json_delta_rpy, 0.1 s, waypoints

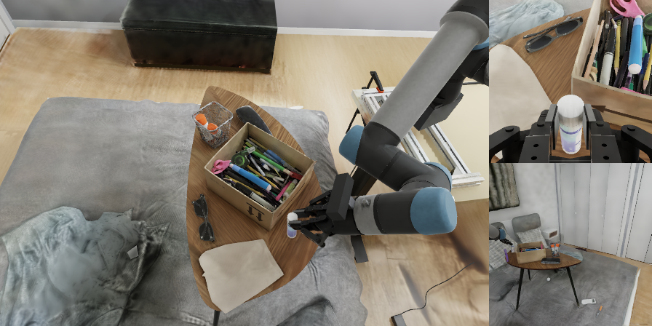R 763 267 127, 50 -52 -69, -74 -68 -1, 20. Camera 1004 483 783, -24 -51 -82, -90 43 0

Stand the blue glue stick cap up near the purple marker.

{"arm": {"position": {"x": -1.4, "y": 8.3, "z": -26.4}, "rotation": {"roll": -5.8, "pitch": -4.1, "yaw": 2.5}, "grip": 0.00}}
